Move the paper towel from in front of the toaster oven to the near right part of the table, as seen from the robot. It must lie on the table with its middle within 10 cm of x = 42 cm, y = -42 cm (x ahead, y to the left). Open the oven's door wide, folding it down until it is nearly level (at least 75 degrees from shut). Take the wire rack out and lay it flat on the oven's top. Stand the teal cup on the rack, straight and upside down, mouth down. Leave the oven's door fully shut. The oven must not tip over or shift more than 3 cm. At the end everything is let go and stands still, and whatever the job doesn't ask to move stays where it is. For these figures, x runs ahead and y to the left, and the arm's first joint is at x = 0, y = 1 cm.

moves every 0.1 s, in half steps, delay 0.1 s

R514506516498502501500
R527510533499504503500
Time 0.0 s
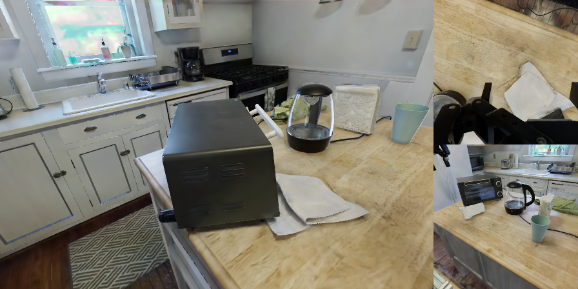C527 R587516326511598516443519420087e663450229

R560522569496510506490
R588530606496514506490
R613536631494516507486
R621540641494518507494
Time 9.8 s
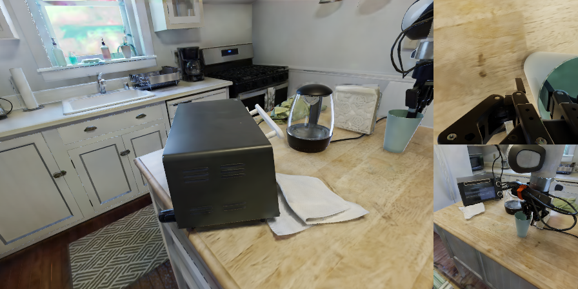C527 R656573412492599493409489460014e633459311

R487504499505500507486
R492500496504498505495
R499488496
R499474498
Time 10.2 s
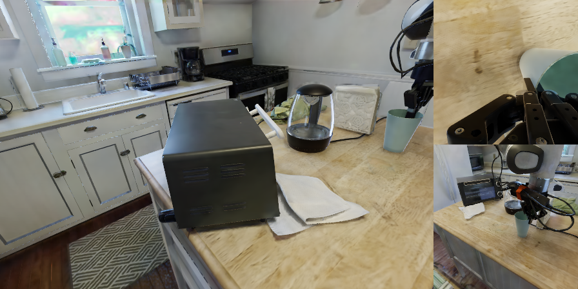C527 R654573412489599495409488460004e633458310

R499448498
R499424498
R500424496
R504432492
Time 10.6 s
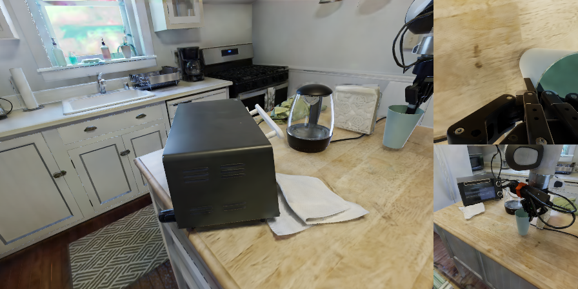C527 R653569413488599497409488460004e634456308

R507452491492500496496
R512472491492500495496
R512484493492502495496
R514488493492502495496
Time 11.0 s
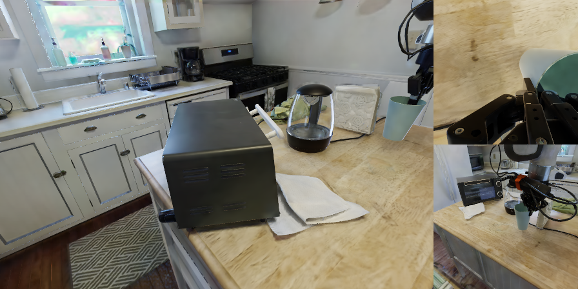C527 R652563413486599498410487459004e635454305

R514488493492502495496
R513488495492502495496
R512490498493502494496
R509492501496500495496
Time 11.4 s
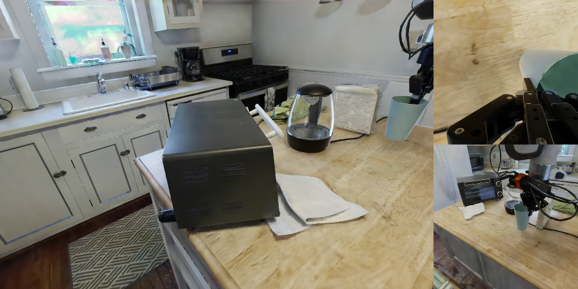C527 R653561412487599496409487460004e635454305

R505498502
R503502503
R501506502
R501506502
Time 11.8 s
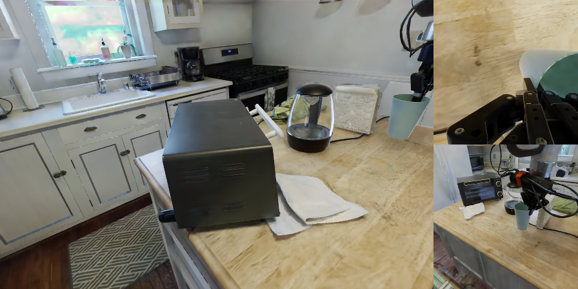C527 R654561412489599495409487460004e635454305

R501504502
hold
hold
hold
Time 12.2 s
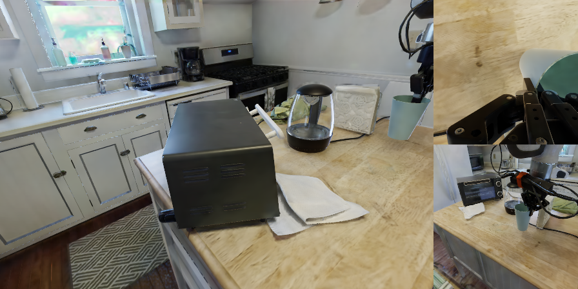C527 R654561412489599494409488460004e634455306

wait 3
R484502480
R471502462
R439502416
R413498375
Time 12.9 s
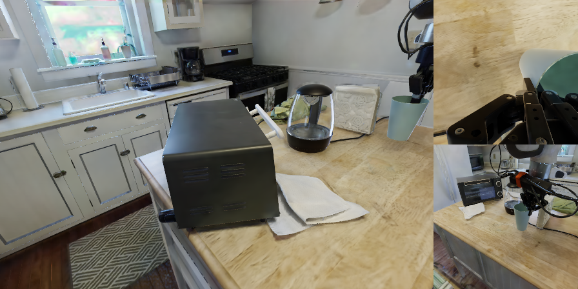C527 R652562409490599493409488459004e634453303

R390494342
R379488323506502504496
R375486314507502506496
R374488310508502505496
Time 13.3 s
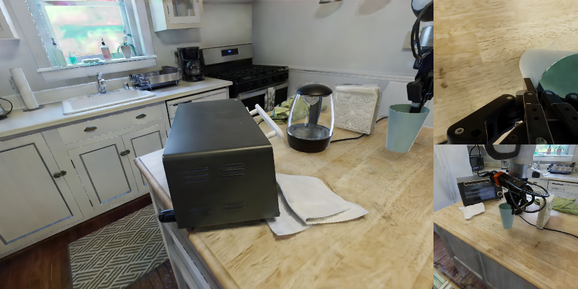C527 R639563393492599491409489460004e635447290

R376490311509500507496
R377494313508500505496
R380498316508500505496
R384502321510502505496
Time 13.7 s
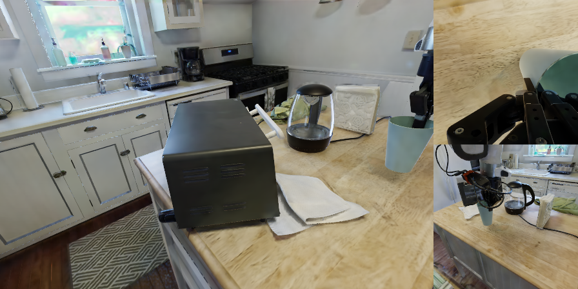C527 R620562368491599491409488460004e642441270

R392508331510502505496
R400514341510502503496
R416520360510502503496
R427524378510502503496
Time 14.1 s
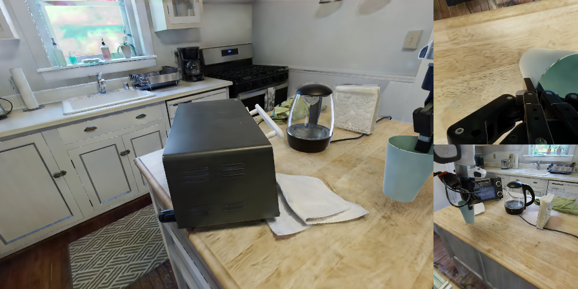C527 R602564342491599491409488460004e649441253

R442528402508502504496
R450530418507502506496
R467532446505504507496
R479534467505504507496
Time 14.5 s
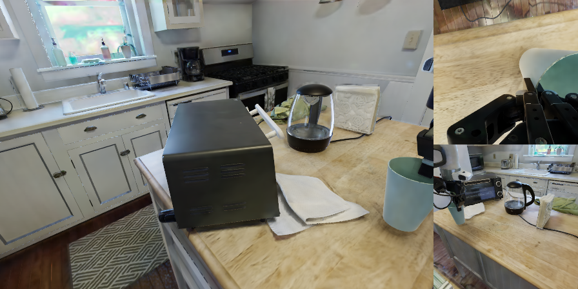C527 R594568330491599493410489459003e652442247

R489532481504504505496
R491532488504504505496
R493526492503504503496
R491522493
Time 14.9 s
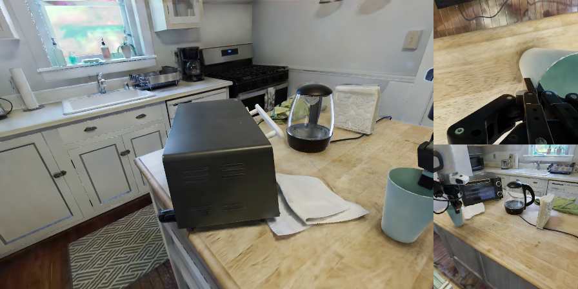C527 R594572328491599494410489459003e652442248

R491516493
R491512493
R491510493501504504530
R491510493501504504530
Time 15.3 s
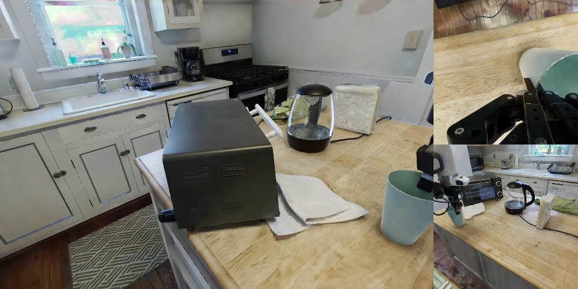C527 R593573328490599494409489459004e651442248

R495510493501502504529
R498506494501502502519
R499502498500500500511
R501498502
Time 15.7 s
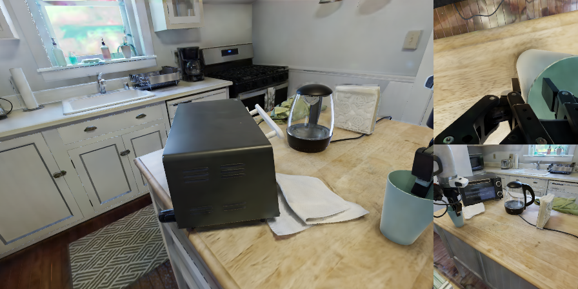C527 R592574327489599495409488460032e651442249

R501496504
R503496503
R503496503
R503496503
R503496503
R501496504
R501496504
hold
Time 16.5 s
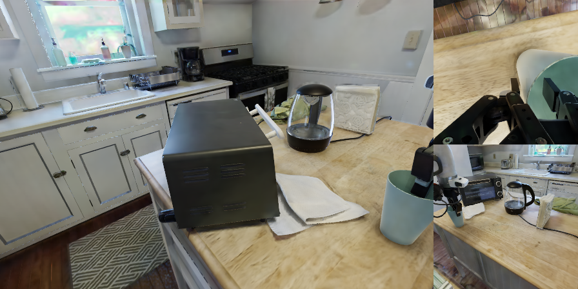C527 R592574328489599495409488460034e651442248

hold
hold
hold
R503488497
R506476498
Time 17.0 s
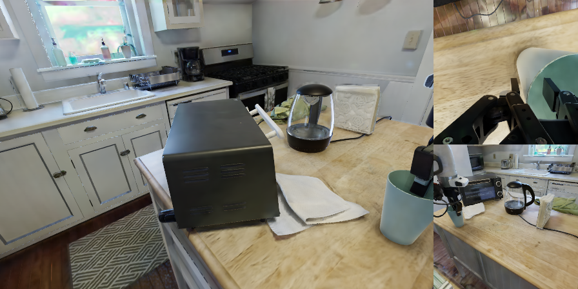C527 R592574328489599495409488460034e651442248

R507448502
R510424503
R495406521503502501500
R479398540504504500500
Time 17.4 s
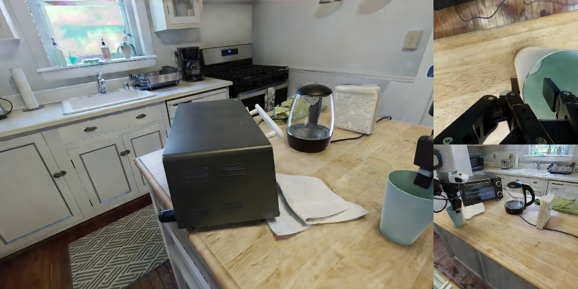C527 R592568328489599493409487461034e652442245

R445430576504510499513
R415468604502516495513
R397526619500518494518
R383576627495520493509
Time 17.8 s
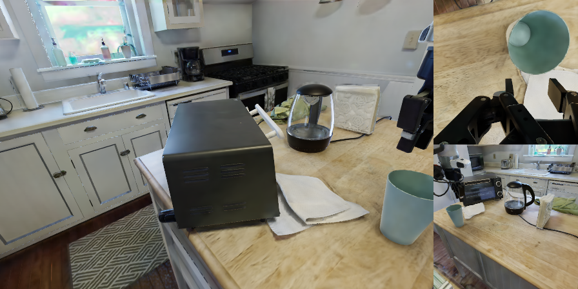C527 R586555338487599498408487464046e651443246

R389614616493518494508
R401632601493518494500
R425616575496514495500
R446590554499512498500
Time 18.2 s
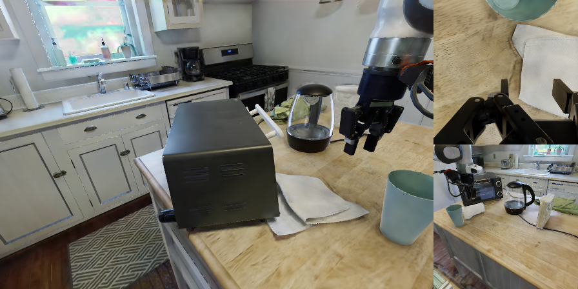C527 R572569354490599497405490472054e634441269

R463550533500508500500
R475522520503506501500
R483504511
R485500506
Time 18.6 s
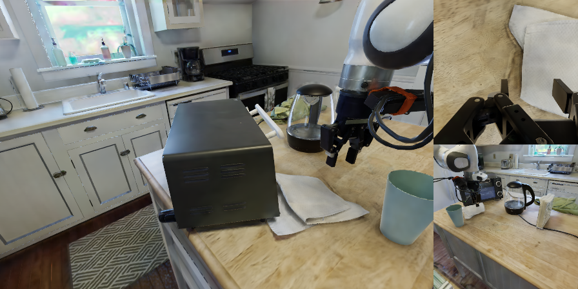C527 R569575357491600496404490474054e627443278

R488502502
R487502500
R491504499
R496504500
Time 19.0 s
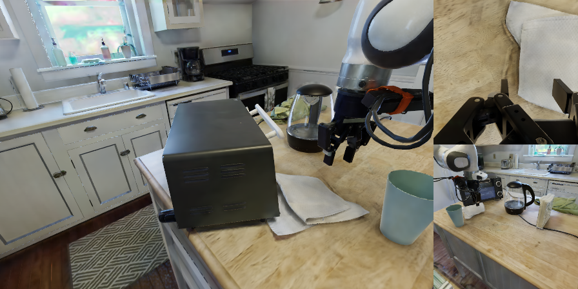C527 R567575358490599497404490475054e626443278

R500506500
R504506500
R506504500
R504502499
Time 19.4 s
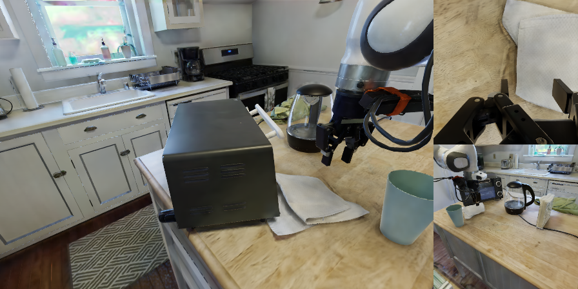C527 R567575358490599498404490476054e626443278

hold
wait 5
R500514500
R497528499
R490562497
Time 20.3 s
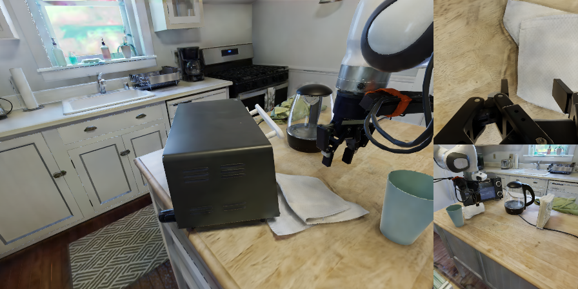C527 R567576358490599498403490476054e625444279

R484590497
R482602498
R483604500
R488586502
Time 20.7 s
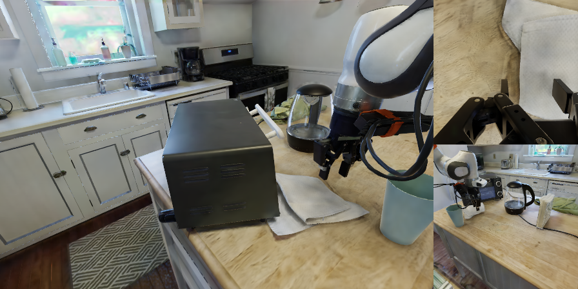C527 R566589357490599498403490477054e621446284

R489566504
R489542506
R488526507498494501500
R486512507499494503500
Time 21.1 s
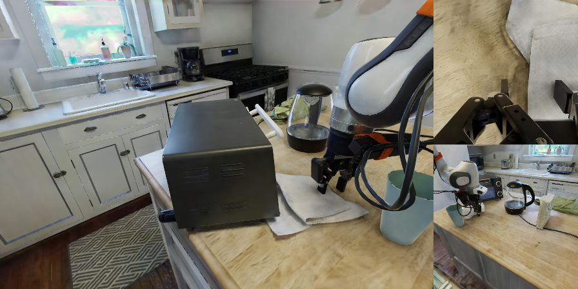C527 R566597356491600498403491477054e616449289

R486506507
R488504507499496503460
R489504506498496501460
R491504505498496501460
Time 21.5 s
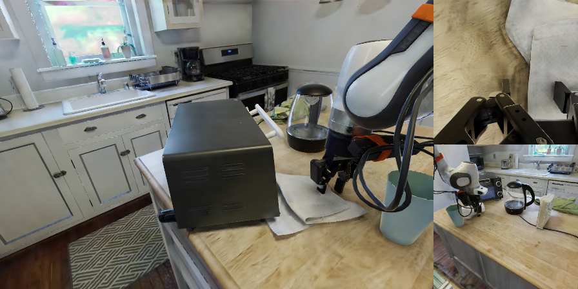C527 R565597357490600498403490476042e615450290

R495506504498498501460
R501506502498498501467
R501502502498500501476
R500502500497500499486
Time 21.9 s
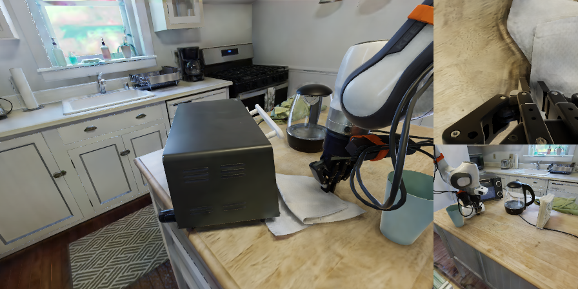C527 R564598358490599498404490475011e615450291

R499500498497500499491
R506486498497500499491
R515470501499500498491
R527440505
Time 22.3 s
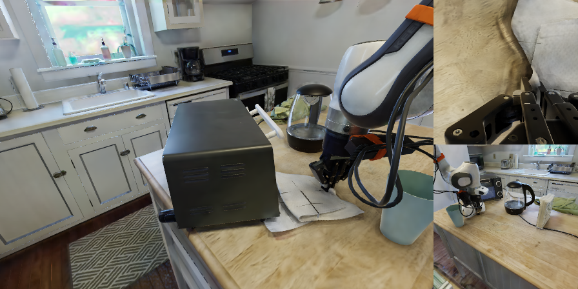C527 R564598358490599497404489475009e616450290

R539412507
R541408506
R542414504
R533440496
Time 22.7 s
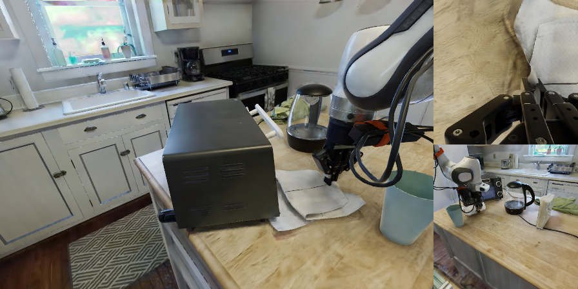C527 R567590360489599496404489476009e619448288

R527464492
R524480489
R524486489
R522486490
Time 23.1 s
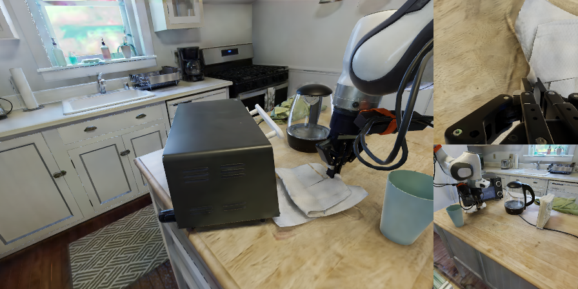C527 R568586360489599496404488476009e622446285

R520486490
R518484491
R512486491
R504490494
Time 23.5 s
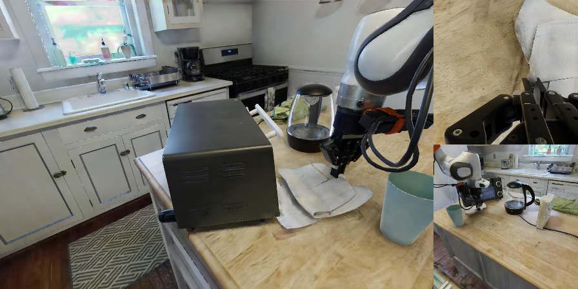C527 R570585360490599497404490474009e623446284

R498496494
R495500498
R496504500
R497504503
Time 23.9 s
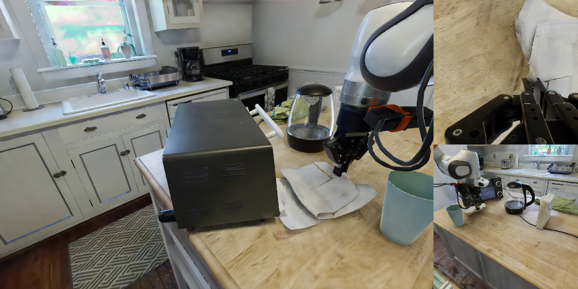C527 R571584358490599498404490475009e624445282

R500504504
R500504504
R498504505
R497504503
R497504503
R497504503
R497504503
R497502503
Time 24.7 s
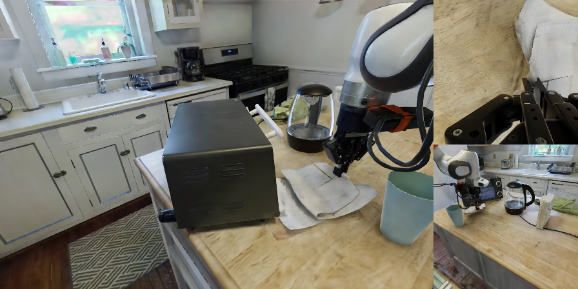C527 R571584358491600497404490475009e624445282

R498502505
R496500506
R497500503
hold
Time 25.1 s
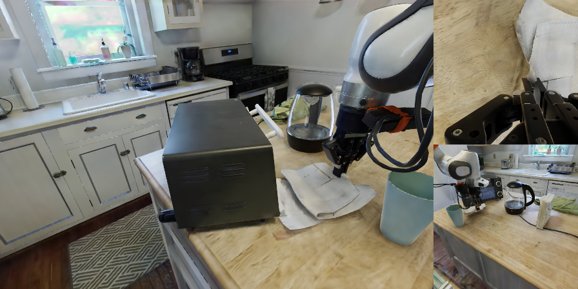C527 R571584359491600497404490475009e623445282

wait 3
R517496511
R536494521501498502491
R578488548501494502491
R616484570501490502491
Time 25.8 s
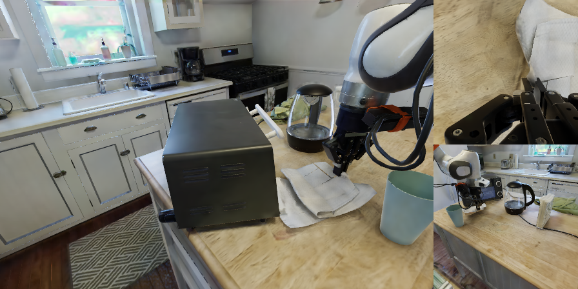C527 R572584360491600498404490475009e624445283

R645484585498488501491
R657484589496486501491
R654490588496484501491
R648496588496484501491
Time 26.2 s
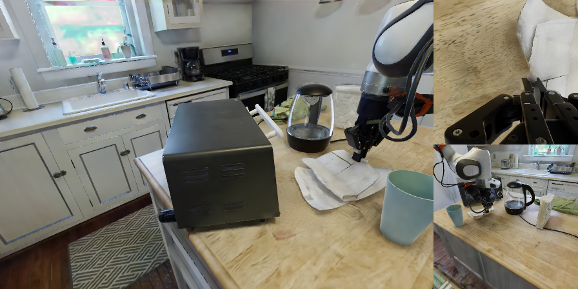C527 R593582373491600498405491471009e628445286

R643506588496484501491
R640510589496484501491
R640516589497484503491
R639518591497486503491
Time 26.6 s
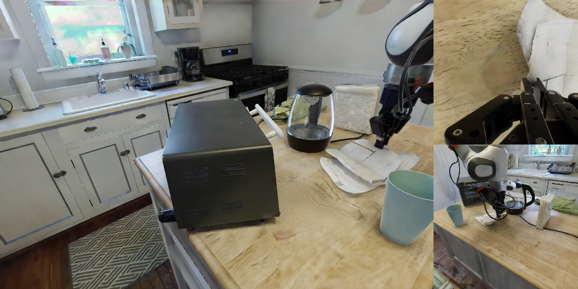C527 R616582386492600498406492466009e631448292

R637520592496486506491
R635522595496486506491
R636524597496486508491
R637526598498486507491
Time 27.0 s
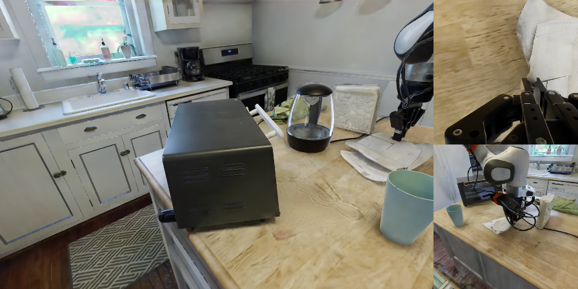C527 R639584399494600497409493460009e634453302

R636526597498486507491
R636528597498486507491
R613534586498488507491
R594540574499490509491
